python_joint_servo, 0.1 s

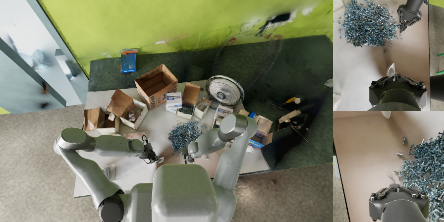R joints 57 72 -136 124 85 -22 2, 287 -178 10, 0 0 -100, 100 0 0, 2. L joints 133 50 -65 -123 -88 22 1, 270 45 72, -5 -48 -88, -93 -29 21, 1. Camera 42 9 1288, 45 -2 -89, -1 -100 1
right.servo_j([0.992, 1.253, -2.374, 2.159, 1.479, -0.379, 0.036])
right.gripper.move(0.002)
left.servo_j([2.320, 0.870, -1.139, -2.146, -1.543, 0.389, 0.020])
left.gripper.move(0.001)

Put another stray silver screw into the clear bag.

right.gripper.move(0.000)
left.gripper.move(0.000)
